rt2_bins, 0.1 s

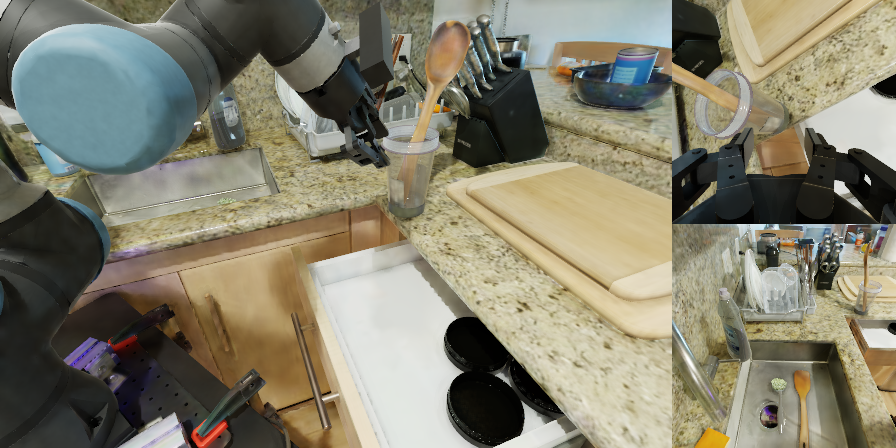R 473 -172 341, 63 -14 -76, -72 -46 -51, 46. Camera 64 -405 509, 66 52 -54, 59 -81 -6

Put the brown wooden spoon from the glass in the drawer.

0 141 127 132 115 118 147 117
